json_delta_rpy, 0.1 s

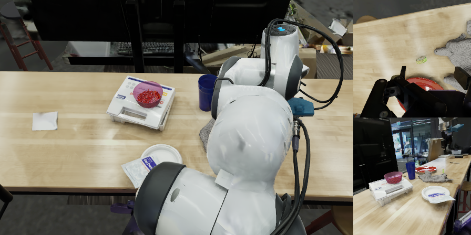R 404 -73 220, 6 -25 -97, -24 94 -25, 88. Camera -212 1 908, 58 25 -78, 41 -91 0

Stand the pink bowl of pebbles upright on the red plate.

{"arm": {"position": {"x": 10.0, "y": 47.4, "z": -3.3}, "rotation": {"roll": -0.4, "pitch": 0.2, "yaw": 8.0}}}
